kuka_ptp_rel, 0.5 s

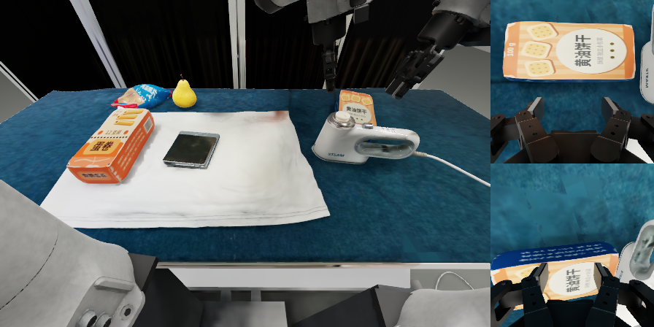R joints -14 17 2 -123 17 125 35, 503 -316 114, -17 29 -94, -95 22 24, 53. L joints -20 34 -15 -102 -17 139 39, 540 -160 109, -11 -32 -94, -97 23 3, 67. Camera -23 12 331, 69 9 -72, 13 -99 0

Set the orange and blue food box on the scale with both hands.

R: PTP_REL {A1 -0.01, A2 1.03, A3 -0.19, A4 0.35, A5 -0.04, A6 0.61, A7 0.25}
R: GRIP(53.5)
L: PTP_REL {A1 -0.45, A2 1.12, A3 0.11, A4 0.81, A5 0.13, A6 0.40, A7 -0.15}
